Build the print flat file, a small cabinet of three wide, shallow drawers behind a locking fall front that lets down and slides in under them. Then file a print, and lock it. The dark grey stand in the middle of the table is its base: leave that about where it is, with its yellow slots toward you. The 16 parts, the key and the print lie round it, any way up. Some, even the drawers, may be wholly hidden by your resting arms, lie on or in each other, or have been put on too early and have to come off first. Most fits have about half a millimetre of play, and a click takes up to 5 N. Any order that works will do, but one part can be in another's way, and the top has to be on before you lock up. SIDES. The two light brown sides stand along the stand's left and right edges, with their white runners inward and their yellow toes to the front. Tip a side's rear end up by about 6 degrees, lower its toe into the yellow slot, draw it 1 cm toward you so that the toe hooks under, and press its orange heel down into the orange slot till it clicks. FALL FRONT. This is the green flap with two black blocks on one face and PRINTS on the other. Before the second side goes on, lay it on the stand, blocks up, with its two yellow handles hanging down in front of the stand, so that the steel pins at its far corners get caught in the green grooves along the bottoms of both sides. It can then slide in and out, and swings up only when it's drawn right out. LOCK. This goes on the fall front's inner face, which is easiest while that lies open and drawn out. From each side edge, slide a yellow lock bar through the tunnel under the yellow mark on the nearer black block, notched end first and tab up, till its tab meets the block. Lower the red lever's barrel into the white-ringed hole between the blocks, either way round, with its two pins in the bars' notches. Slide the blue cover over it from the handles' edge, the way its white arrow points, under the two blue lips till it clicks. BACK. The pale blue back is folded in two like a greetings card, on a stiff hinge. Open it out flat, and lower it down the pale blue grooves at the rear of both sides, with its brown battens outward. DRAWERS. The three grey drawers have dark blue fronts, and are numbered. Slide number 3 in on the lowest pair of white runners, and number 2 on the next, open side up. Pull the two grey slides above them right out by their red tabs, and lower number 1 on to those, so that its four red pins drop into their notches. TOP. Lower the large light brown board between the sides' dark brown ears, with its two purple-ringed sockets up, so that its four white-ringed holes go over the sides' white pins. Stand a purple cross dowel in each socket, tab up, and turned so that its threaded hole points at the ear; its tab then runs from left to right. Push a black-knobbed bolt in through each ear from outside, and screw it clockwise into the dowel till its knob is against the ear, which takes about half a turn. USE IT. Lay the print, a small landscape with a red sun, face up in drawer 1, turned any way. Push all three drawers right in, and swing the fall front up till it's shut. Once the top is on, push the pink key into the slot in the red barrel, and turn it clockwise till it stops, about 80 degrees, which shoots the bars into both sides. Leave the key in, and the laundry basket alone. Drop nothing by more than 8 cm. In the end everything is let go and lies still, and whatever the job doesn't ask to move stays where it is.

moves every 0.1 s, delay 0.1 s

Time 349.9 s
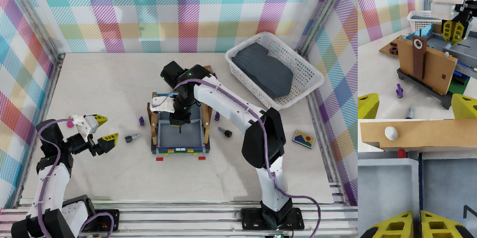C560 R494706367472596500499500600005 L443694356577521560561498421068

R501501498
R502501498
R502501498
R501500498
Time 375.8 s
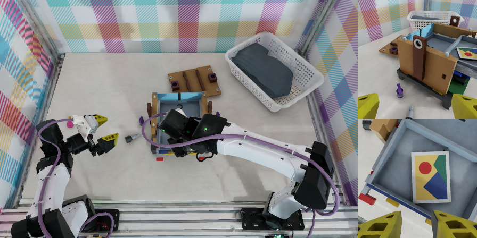C560 R500696336477586546588498548012 L443694356577521560561498421069

R499527490531525515500
R498528508525522513500
R498523518519518512500
R496516526514513510500
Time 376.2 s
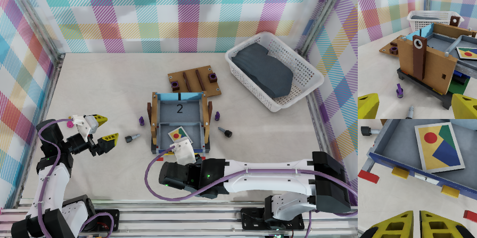C560 R501706330477572565594498535005 L443694356577521560561498421069

R496517527510509506500
R498514530508506502500
R500511531507505500500
R501510533506503498500
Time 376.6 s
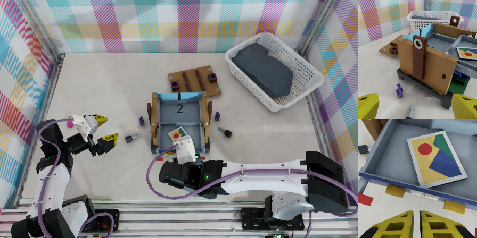C560 R499707336476567570596504529005 L443694356577521560561498421069

R501511534505501497500
R501513536504500496500
R500514536503499495500
R500515538503499495500
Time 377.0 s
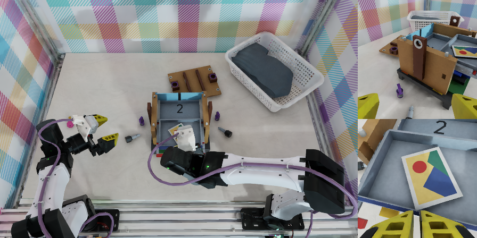C560 R499706345477565572596505527005 L443694356577521560561498421069

R499515538502499495500
R499514538502499495500
R499514538501499495500
R498513535501498495500
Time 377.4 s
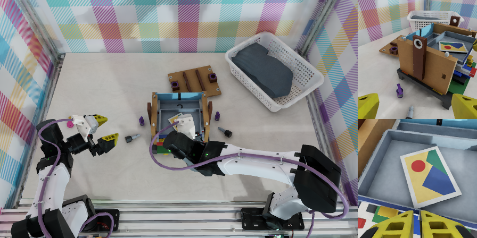C560 R499706356477564573596504526005 L443694356577521560561498421069

R498513532501498495500
R498513526501498496500
R499512522501499496500
R499512520501499496500
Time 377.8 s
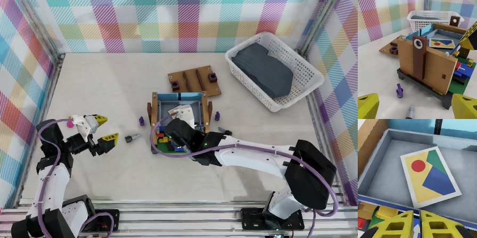C560 R499706362477564573596503527005 L443694356577521560561498421069

R499512520501500497500
R499512517501500497500
R499511513
R499512510
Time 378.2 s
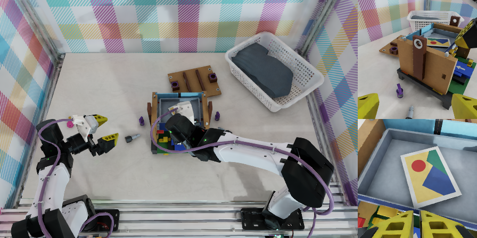C560 R499706365478564573596503527005 L443694356577521560561498421069

R499512508
R499512507
R499512506
R499513505
R499513505
R499513504
R500513503
R500513503
R501513503
R501510496
R501507489
R502504485
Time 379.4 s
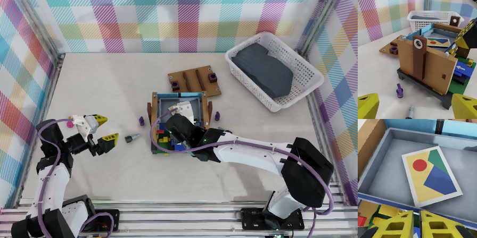C560 R498707363476564573596503529005 L443694356577521560561498421069

R507501485500502497500
R511500493501503497500
R512500499502504497500
R510503503502504497500
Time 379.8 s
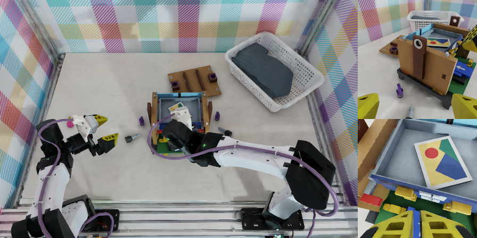C560 R497706359475566571595503530005 L443694356577521560561498421069

R509505503502504497500
R508504503503504497500
R507504504503504498500
R506504503502503498500
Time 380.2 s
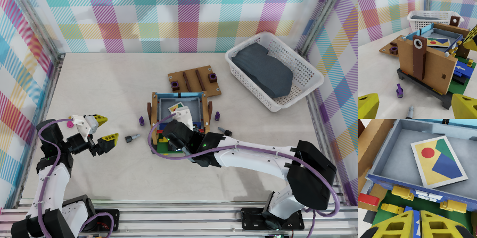C560 R498706359477565572596502529005 L443694356577521560561498421069

R505505502
R503505501
R501504501
hold
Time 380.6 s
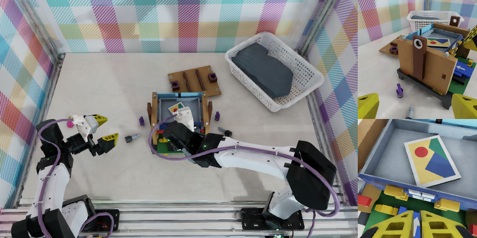C560 R500707359480565573596500527005 L443694356577521560561498421069

R498500501
R498500501
R498500501
hold
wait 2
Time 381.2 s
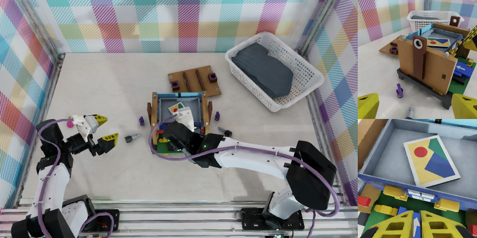C560 R500706359479565573596500527005 L443694356577521560561498421069

hold
hold
R500503501
R499504503
R499510506
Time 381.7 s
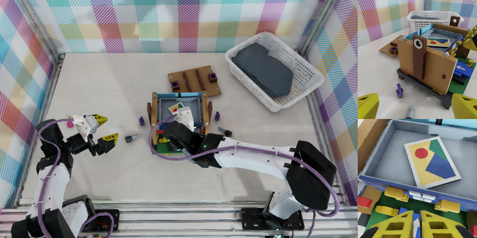C560 R499706359479564574596501527005 L443694356577521560561498421069

R498516508
R499515510
R499510512
R497502513500498499500
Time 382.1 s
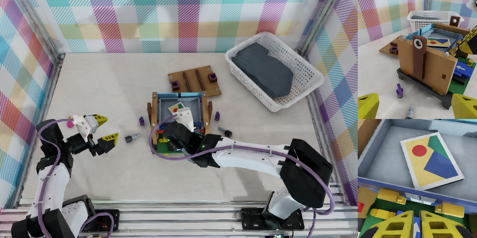C560 R500710362481564574597500525005 L443694356577521560561498421069

R495500513500497500500
R494499513500496500500
R493497514500496500500
R493496512500497500500
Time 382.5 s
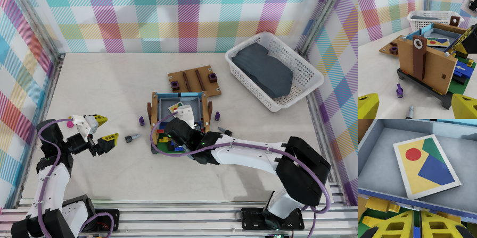C560 R500711365481564574597500525005 L443694356577521560561498421069

R493496509
R493496506
R494495505
R494495504
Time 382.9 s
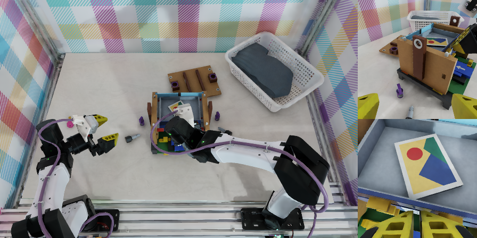C560 R500711366481564574597500526005 L443694356577521560561498421069

R495495503
R495495502
R495495501
R495495500
R496496499
R496496498
R496496498500498501500
R496493493
R497492490
R497490487
R499489487
R501488487
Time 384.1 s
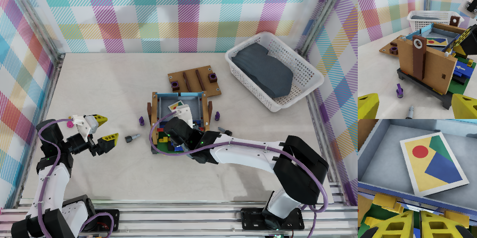C560 R498711364479565573596500528005 L443694356577521560561498421069

R504487487
R505486487
R506486487
R506488490
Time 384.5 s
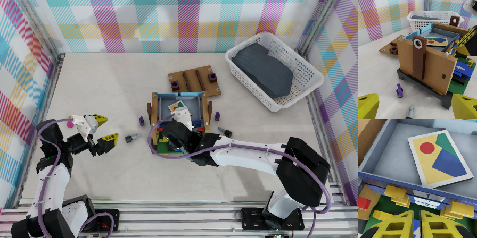C560 R498710361478564573596501528005 L443694356577521560561498421069

R507490492
R506491494
R506491494
R505491495
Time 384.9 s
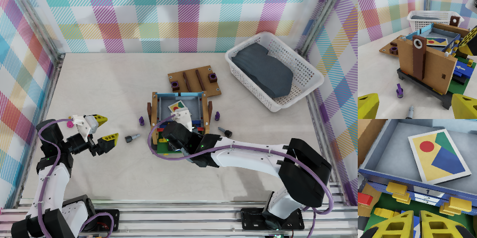C560 R498710361478565573596500528005 L443694356577521560561498421069

R505491495
R504492496
R503495497
R502498499
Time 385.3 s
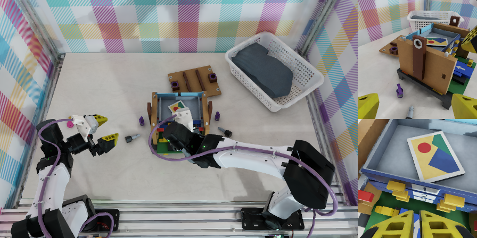C560 R499707360479564574596500527005 L443694356577521560561498421069

hold
hold
hold
R499499501
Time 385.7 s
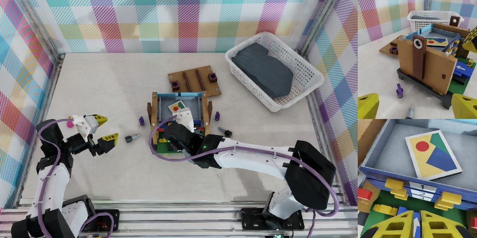C560 R500707359479565573596500527005 L443694356577521560561498421069

R499499501
R499499501
R499499501
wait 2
R499482502500500500540
R499465503500500500540
R504452518498500500540
R511449530495500498540
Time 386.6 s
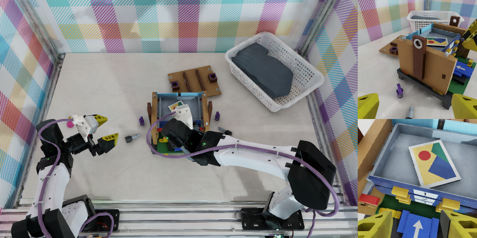C560 R497698361478563575596502527054 L443694356577521560561498421069

R519472549491499495537
R520497557486497492517
R516523561482494489500
R510536561479491488500
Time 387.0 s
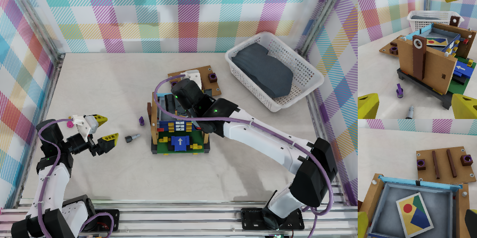C560 R506682383483564575598504518091 L443694356577521560561498421069

R508533560479490490500
R507525560481490492500
R508523560481491494500
R509529558480491494500
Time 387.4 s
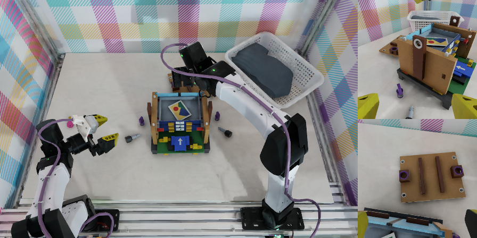C560 R510683408487574567598501518091 L443694356577521560561498421069

R509550551480492494500
R510570542479492493500
R506593521479492494500
R501604508481492495500
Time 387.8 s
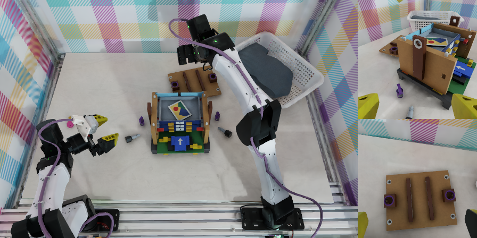C560 R515692428490579560598499518091 L443694356577521560561498421069

R497600496485493497500
R491577504495494502500
R487549511502494506500
R486531514506495507500
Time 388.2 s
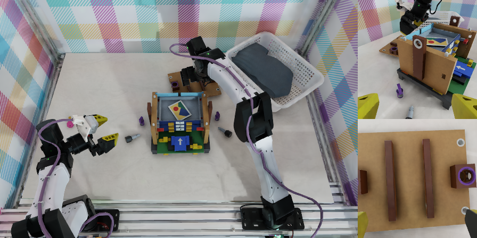C560 R518723424495590544598495521091 L443694356577521560561498421069

R487514513506495507500
R490508509504496505500
R492503506502496505500
R493504503501496504500
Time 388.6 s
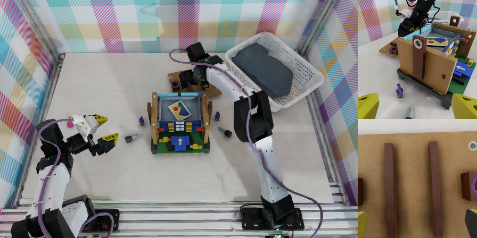C560 R516725427493587548598496521091 L443694356577521560561498421069

R494505501500496504500
R494506501500496503500
R496506500499497503500
R498504500
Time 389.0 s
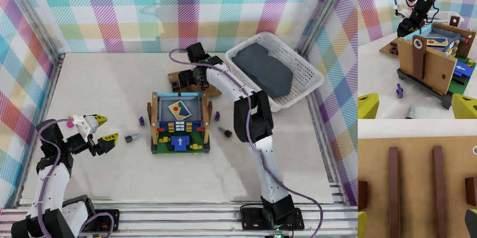C560 R515726427490587549597498524091 L443694356577521560561498421069

R499504499
R500503499
R500503499
R500500500
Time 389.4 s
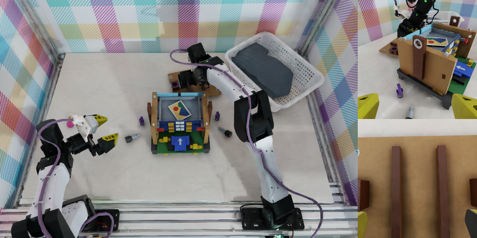C560 R514727427488587548597500525091 L443694356577521560561498421069

hold
R500508504
R500514508
R499518511
R499522513
R498523511
R498523509
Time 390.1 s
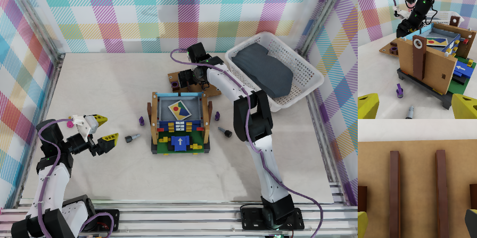C560 R515729429488586549597500524091 L443694356577521560561498421069

R497520508
R497518510
R497519509
R498521509
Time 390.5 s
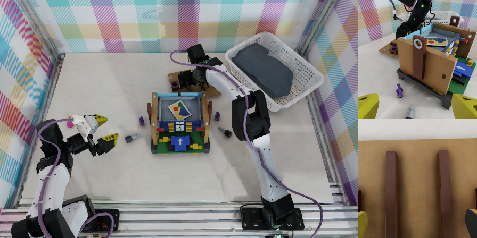C560 R514731431488586549597500525091 L443694356577521560561498421069

R498521508
R498518506
R499515505
R499512504
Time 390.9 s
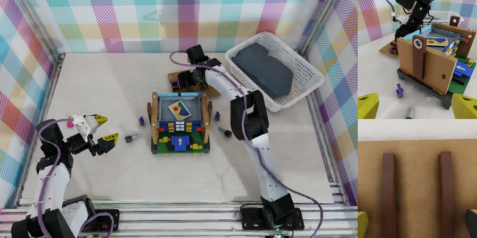C560 R514733432488587549597500525091 L443694356577521560561498421069

R499512504
R499512504
R499512503
R500509501
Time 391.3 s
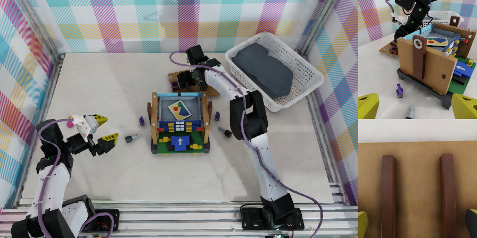C560 R514734433488586549597500524091 L443694356577521560561498421069

R500506500
R500507499
R500507499
R500507498
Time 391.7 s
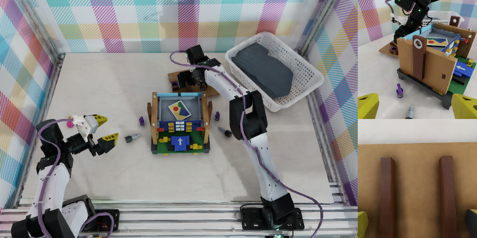C560 R513734433488586549597500524091 L443694356577521560561498421069

R500507498
R500507498
R500507498
R501507497
R501507497
R501506497
R501506497499500499460
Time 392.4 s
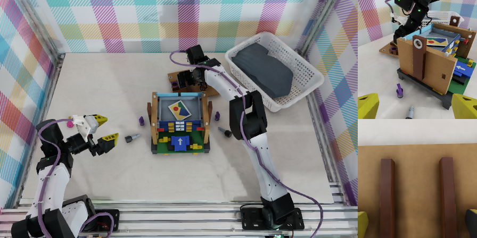C560 R513734434487586550597500524091 L443694356577521560561498421069

R501506497499500499460
R500502497499500499460
R501501497499500499460
R501501497499500499460
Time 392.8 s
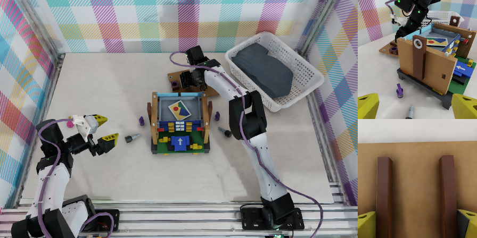C560 R514735434488586549597500524070 L443694356577521560561498421069

R501501497499500499460
R501501497
R502501497
R502502498
R502502498
R502501498
R501501497
R501501497
R501501498
R502501498
R502501498
R501501497
R501501497
R501502497
R501492497
R501483497
R501470496500500500490
R500456495501500501490
R495432493506500506490
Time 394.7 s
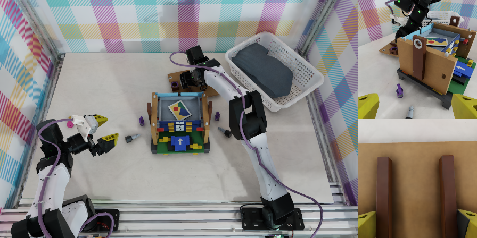C560 R514735433489587548597499524070 L443694356577521560561498421069

R491410490511500510490
R487387487516500513490
R480362489522500517490
R473342496529500522490
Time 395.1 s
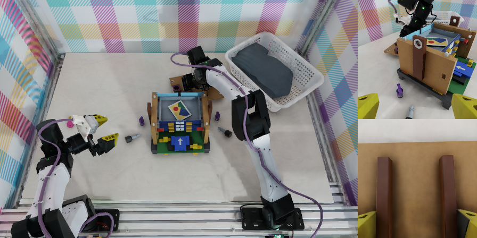C560 R516729426489589545597500523070 L443694356577521560561498421069

R469334494531499525490
R469335493531499526490
R472341493531500526490
R472343491530500527490
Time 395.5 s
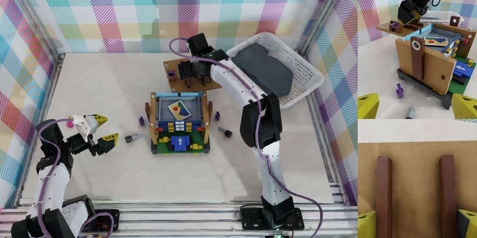C560 R509702423479579557596508525070 L443694356577521560561498421069

R474339490531500527490
R475353489529503513490
R479369485527506499490
R488399474521509488490
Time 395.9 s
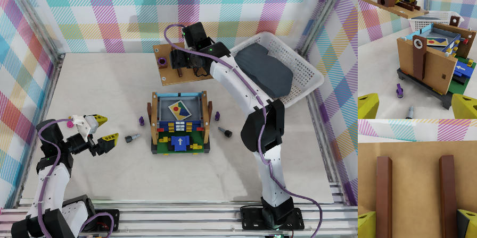C560 R500676421472567569595511528070 L443694356577521560561498421069

R500447464511513480490
R520483444500513484490
R534487432497513493490
R540461423502512506490
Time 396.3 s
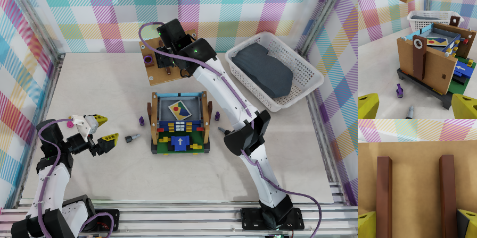C560 R497683404493578563596488527070 L443694356577521560561498421069

R533411427516512522490
R526387432523513530490
R521394432522512532490
R518420433515513528490
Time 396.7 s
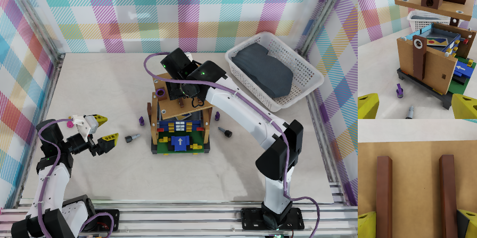C560 R506673377490578562598495521070 L443694356577521560561498421069

R517446433508514524490
R506478469499515514490
R498502504493516506490
R491511535492515501490
